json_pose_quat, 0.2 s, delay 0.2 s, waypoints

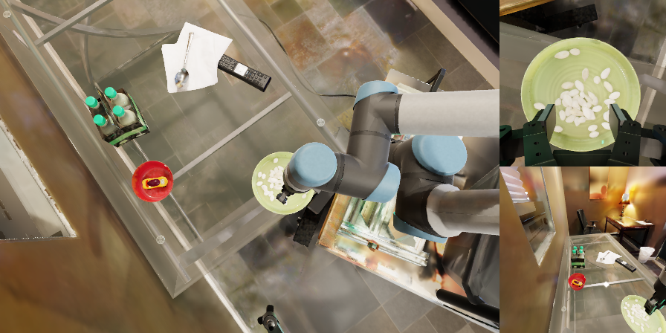R 274 197 128, -1 0 -100, 24 97 0, 50. Camera 335 338 975, 7 -15 -99, -91 -42 0
{"arm": {"position": [0.274, 0.197, 0.128], "rotation": [0.002, -0.121, -0.993, 0.002], "gripper": 0.050}}

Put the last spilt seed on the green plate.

{"done": true}
